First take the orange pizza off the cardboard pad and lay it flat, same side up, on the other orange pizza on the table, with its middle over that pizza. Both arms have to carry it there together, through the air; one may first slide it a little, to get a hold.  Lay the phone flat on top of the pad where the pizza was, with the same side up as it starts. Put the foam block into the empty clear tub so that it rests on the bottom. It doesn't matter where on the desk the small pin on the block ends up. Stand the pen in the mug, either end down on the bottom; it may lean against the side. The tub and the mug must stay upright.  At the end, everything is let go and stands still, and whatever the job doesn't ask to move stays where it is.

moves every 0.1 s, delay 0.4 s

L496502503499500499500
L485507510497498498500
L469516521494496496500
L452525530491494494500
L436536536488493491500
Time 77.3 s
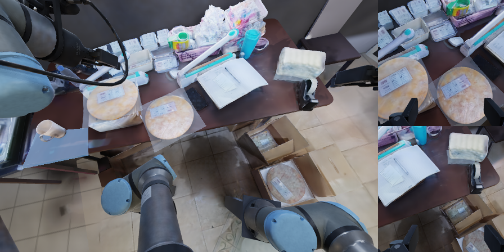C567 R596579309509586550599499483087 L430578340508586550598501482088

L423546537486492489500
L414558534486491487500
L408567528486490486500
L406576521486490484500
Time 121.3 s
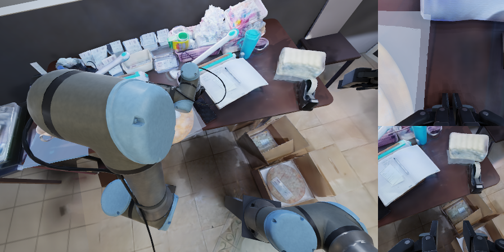C567 R596579309509586549599499483037 L496684375504597526587484546010

L501499498
L502499497
L502499498
L502499497
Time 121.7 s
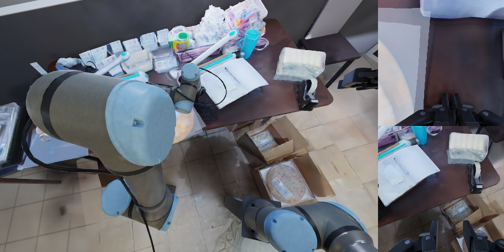C567 R596579309509586549599499483037 L496684375504597526587484546010

L501498498
L502498498
L502498498
L502499497
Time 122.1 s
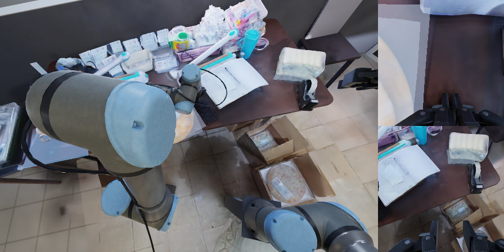C567 R596579309509586549599499483037 L497684374504597526587484546010

L501499497
L502499498
L502499498
L502499498
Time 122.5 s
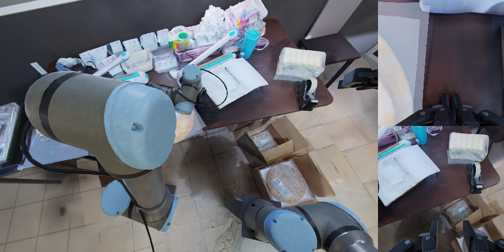C567 R596579309509586549599499483037 L498684373504597526587484546010

L501499498
L502499498
L502499497
L502499497
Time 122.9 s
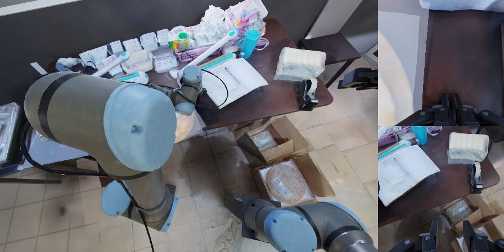C567 R596579309509586549599499483037 L498684372504597526587484546010

L501499498
L502499498
L502498498
L502498497
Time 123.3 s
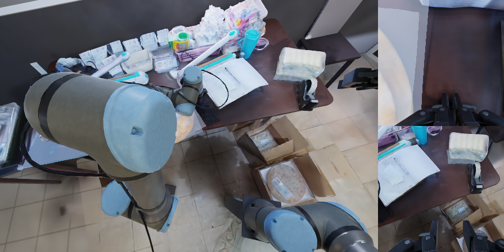C567 R596579309509586549599499483037 L499684371504597526587484546010

L501499498
L501499498
L502499498
L502499498
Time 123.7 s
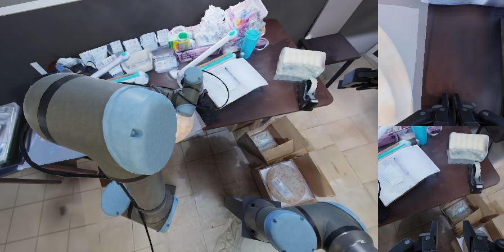C567 R596579309509586549599499483037 L499684370504597526587484546010

L502499497
L501499498
L502499497
L502499498
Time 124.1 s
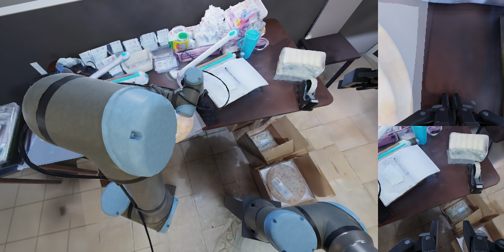C567 R596579309509586549599499483037 L500684370504597526587484546010

L502499497
L501499498
L502499498
L502499498
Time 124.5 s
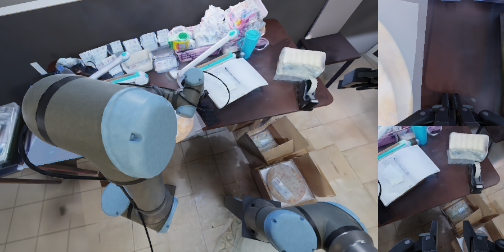C567 R596579309509586549599499483037 L500684369504597526587484546010

L502499498
L501499498
L502498498
L502498497
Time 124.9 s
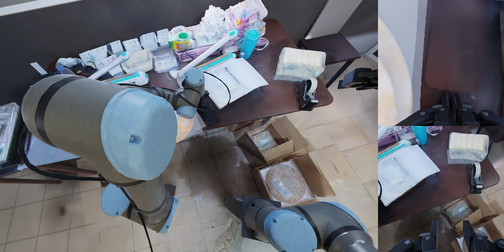C567 R596579309509586549599499483037 L501684368504597526587484546010

L502499497
L501499497
L502499498
L502499498
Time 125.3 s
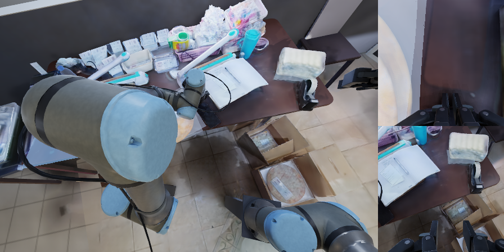C567 R596579309509586549599499483037 L501684367504597526587484546010

L502499498
L501499497
L501499497
L502499497
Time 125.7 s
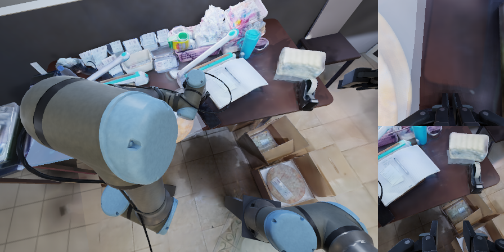C567 R596579309509586549599499483037 L502684366504597526587484546010

L502499498
L502499498
L501499498
L502499498
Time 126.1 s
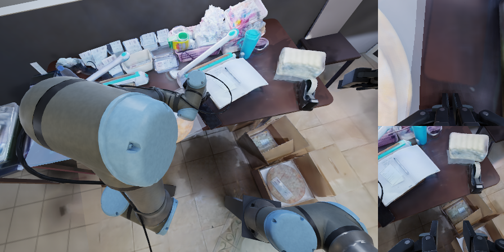C567 R596579309509586549599499483037 L502684365504597526587484546010

L502499498
L502499498
L502499498
L502498497
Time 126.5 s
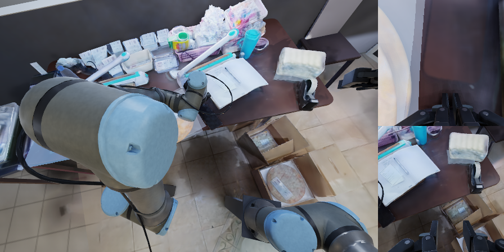C567 R596579309509586549599499483037 L503684365504597526587484546010

L502498497
L501499497
L501499498
L502499498
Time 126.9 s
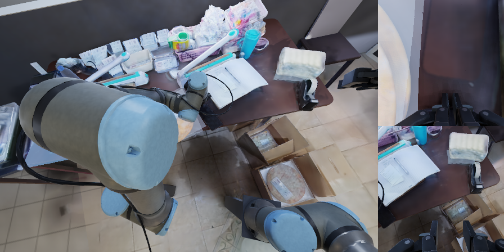C567 R596579309509586549599499483037 L504684364504597526587484546010

L502499498
L502499497
L501499498
L502499498
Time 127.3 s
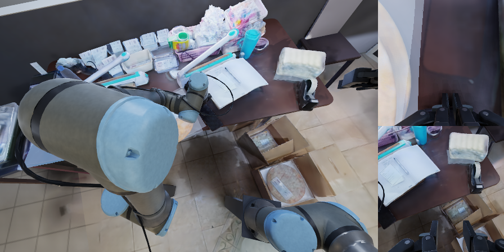C567 R596579309509586549599499483037 L504684363504597526587484546010

L502499498
L502499497
L501499497
L501499498
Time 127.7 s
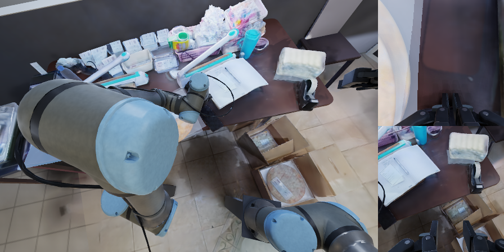C567 R596579309509586549599499483037 L505684362504597526587484546010

hold
hold
hold
hold
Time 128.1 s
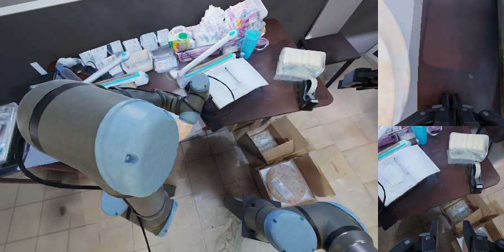C567 R596579309509586549599499483037 L505684361504597526587484546010

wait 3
L493482495500501500540
L485465490500501500540
L498459478500501500540
L516467469500500500540
L529472463500500500540
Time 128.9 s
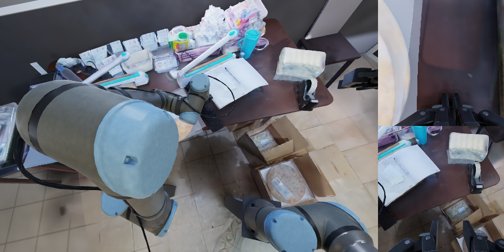C567 R596579309509586549599499483037 L505683361504597526587484546010

L528472464500500500539
L528472464500500500527
L529471465500500500515
L528471464
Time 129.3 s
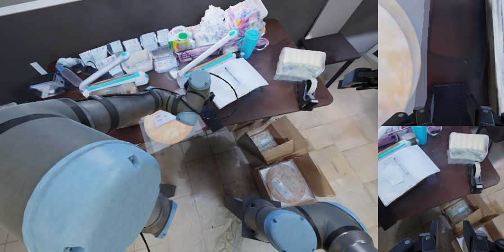C567 R596579309509586549599499483037 L507670353504596526588484545055

L529471465
L518482477
L508492491
hold
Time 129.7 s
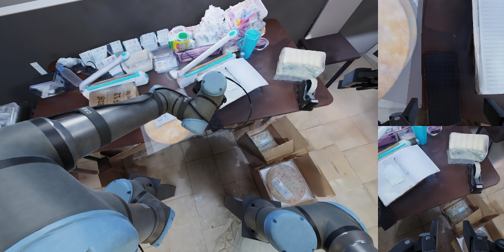C567 R596579309509586549599499483037 L517660339504596526588484545088

hold
L498517504500498503500
L494553510500495511500
L490586512500492517500
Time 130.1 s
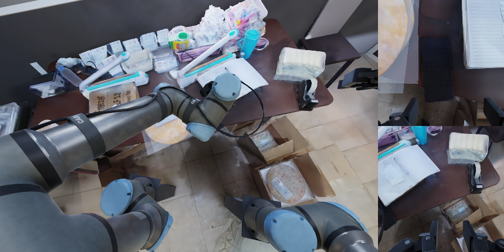C567 R596579309509586549599499483037 L523654332504596526588484545088

L490580508500493516500
L494543503500496509500
L498512500
hold
hold
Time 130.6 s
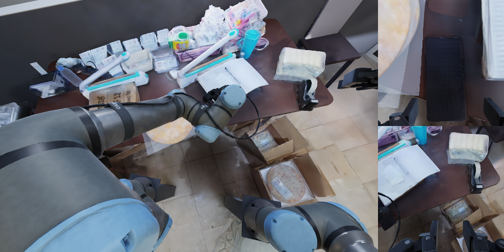C567 R596579309509586549599499483037 L520674335489596526586496551088

hold
L500503501
L500505501
L500506502
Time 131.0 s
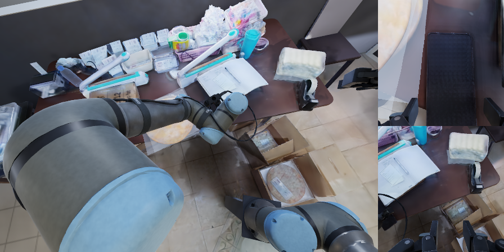C567 R596579309509586549599499483037 L519680335483595526585500553088

L500506502
L499506502
L499505502
L499505502
L499504501
L499503501
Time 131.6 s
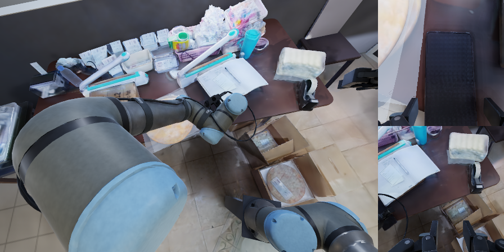C567 R596579309509586549599499483037 L519682336483595526585500553088

L499503501
L499504501
L499504501
L499503500
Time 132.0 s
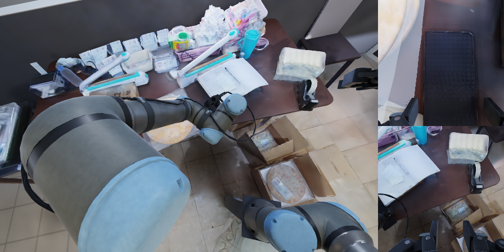C567 R596579309509586549599499483037 L519684336483595526585500553088

L499503501
L499504501
L499504501
L499503500
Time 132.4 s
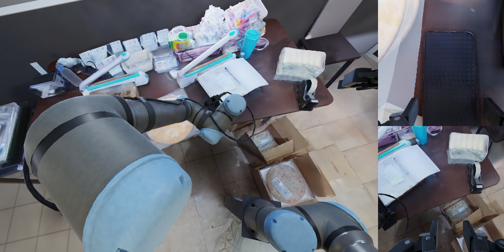C567 R596579309509586549599499483037 L519684337483595526585500553088

L499503500
L499504501
L499504501
L500502500
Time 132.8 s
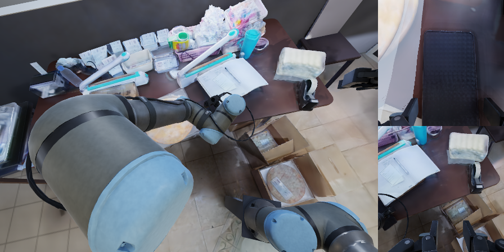C567 R596579309509586549599499483037 L519685337483595526585500553088

hold
hold
hold
hold
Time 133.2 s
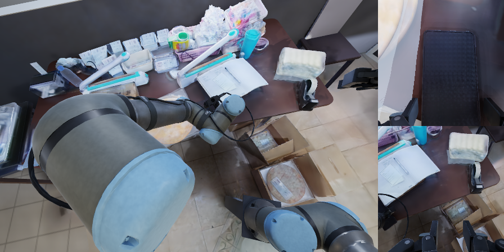C567 R596579309509586549599499483037 L519686337483595526585500553088

L500501500500500500460
L500500500500500500460
L500500500500500500460
L500500500500500500460
L500500500500500500460
L500500500500500500460
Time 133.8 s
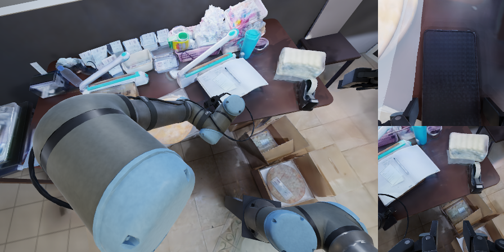C567 R596579309509586549599499483037 L519687337483595526585501553081

hold
hold
hold
hold
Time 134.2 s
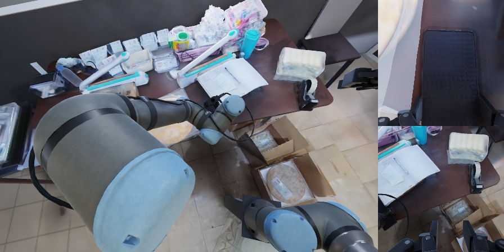C567 R596579309509586549599499483037 L519687337483595526585501553076

L500490500
L500480500
L491466494
L481461487
L473458481
L473459481
L483474488
L493489496
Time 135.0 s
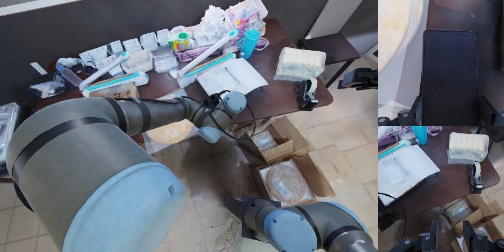C567 R596579309509586549599499483037 L517679336483595526585501553076

hold
hold
hold
hold
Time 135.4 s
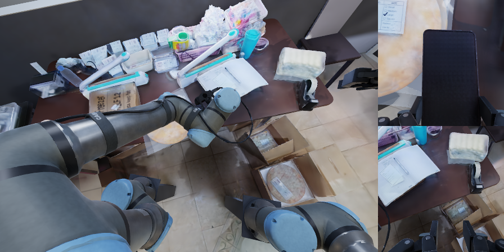C567 R596579309509586549599499483037 L509666330483595526585501553076

L496500505500498500490
L484499517500494500490
L466497534500488500490
L445495549500482501490
L425494559500476502490
L406493563500472502490
L390493560500469502490
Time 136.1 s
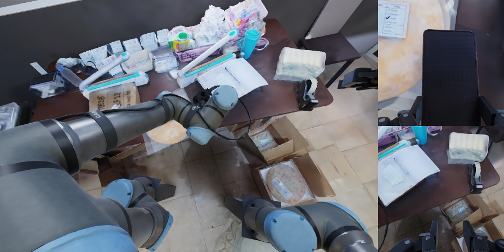C567 R596579309509586549599499483037 L505666334482595525583501556076

L376492553500467502490
L367492541499466503490
L363492528499466503490
L365492513499467502490
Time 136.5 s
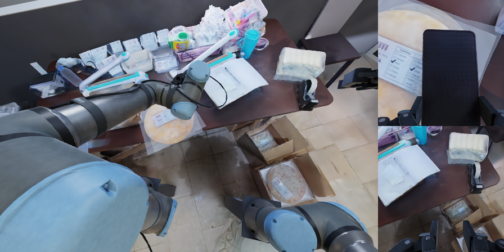C567 R596579309509586549599499483037 L477664355474595518561502579076

L373492501499469502490
L386493491499473502490
L406494486498478502490
L429496484499483501490
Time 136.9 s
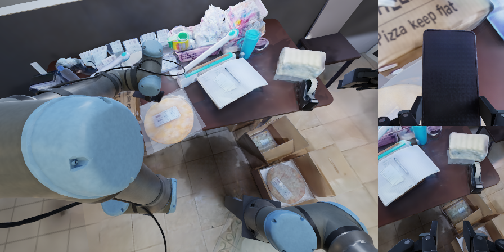C567 R596579309509586549599499483037 L429661370466594504523504597076

L457497489499489500490
L481499494500495500490
L496499499
hold
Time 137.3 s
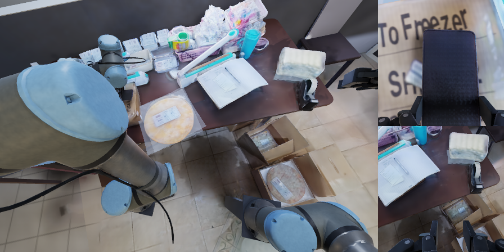C567 R596579309509586549599499483037 L389659367465593491490506599076

hold
hold
L500502500
L500504500
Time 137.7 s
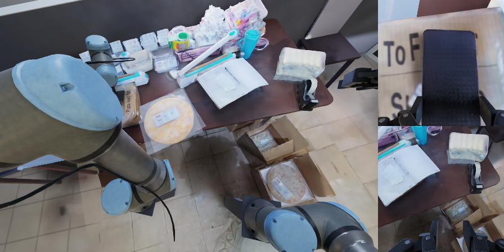C567 R596579309509586549599499483037 L381659365465593488483506598076

L500506500
L500506500
L500505500
L500504500
L501504499
L500504500
L500504500
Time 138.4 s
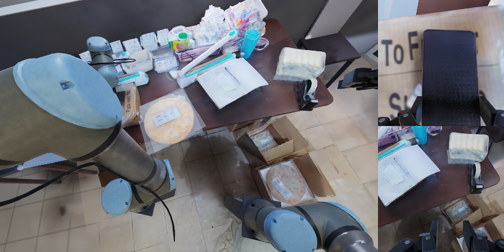C567 R596579309509586549599499483037 L381660366465593488483506598076

L500504500
L500503500
L500503500
L500503500
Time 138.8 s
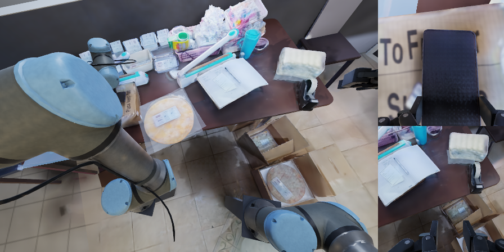C567 R596579309509586549599499483037 L381661365465593488483506598076

L500504500
L500504499
L500504500
L500504500
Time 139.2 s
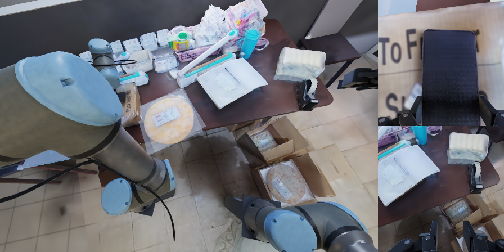C567 R596579309509586549599499483037 L381662366465593488483506598076

L500504500
L500502500
hold
hold
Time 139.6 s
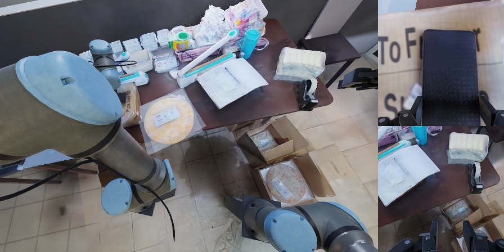C567 R596579309509586549599499483037 L381663366465593488483506598076

hold
L500501500500500500514
L500501500500500500512
L500500500500500500512
L501500499500500500507
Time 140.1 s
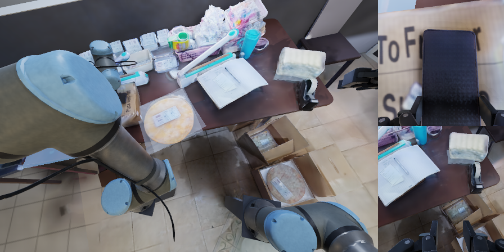C567 R596579309509586549599499483037 L381664366465593488483506598076

hold
hold
hold
hold
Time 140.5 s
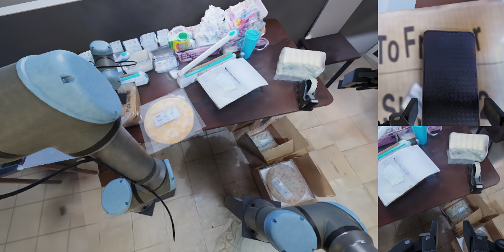C567 R596579309509586549599499483037 L381664366465593488483506598088

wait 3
L500489500
L500478500
L517466505500508499500
L535462509500515497500
L548459511499520496500
L547459511499520496500
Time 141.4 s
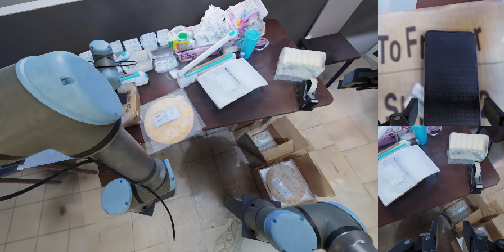C567 R596579309509586549599499483037 L381662365465593488483506598088

L530474507500513498500
L512489503500505499500
hold
hold
